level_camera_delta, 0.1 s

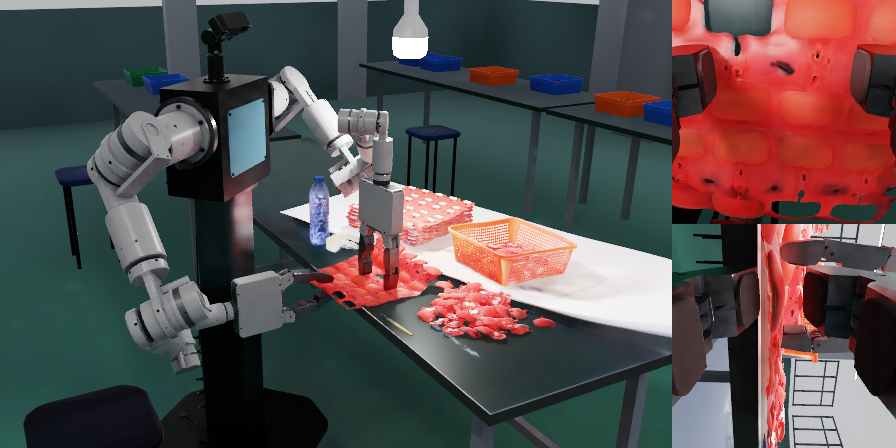R -20 847 1819, 86 -1 51, -1 -100 0, 41. L 119 841 1854, -2 100 1, 53 2 -85, 102. Camera 865, 0 34 94, 100 0 0

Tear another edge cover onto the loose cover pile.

R506500503500500500478 L500500500
